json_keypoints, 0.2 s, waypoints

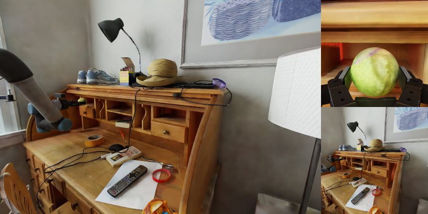R 656 311 283, 100 8 0, 8 -100 0, 59. Camera 124 -753 444, 83 52 -18, 53 -85 1
{"arm": {"points": [536.8, 301.2, 283.4, 653.0, 350.9, 283.4, 659.7, 271.8, 283.3]}}

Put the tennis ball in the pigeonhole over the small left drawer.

{"arm": {"points": [541.6, 302.4, 282.1, 659.6, 332.1, 282.0, 662.8, 292.7, 281.9]}}
